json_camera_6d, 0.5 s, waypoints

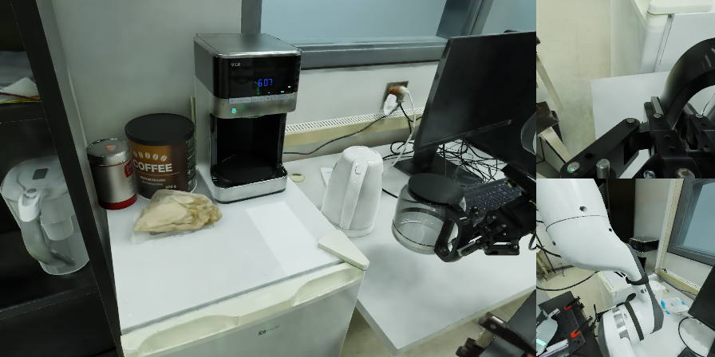R 411 147 740, -85 51 16, -22 -60 77, 16. Camera 657, 7 -84 -54
{"arm": {"position": [0.411, 0.147, 0.740], "rotation": [-0.484, -0.613, -0.624, -0.222, -0.604, 0.765], "gripper": 0.016}}

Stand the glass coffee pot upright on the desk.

{"arm": {"position": [0.416, 0.194, 0.763], "rotation": [-0.406, -0.657, -0.635, -0.268, -0.578, 0.771], "gripper": 0.000}}
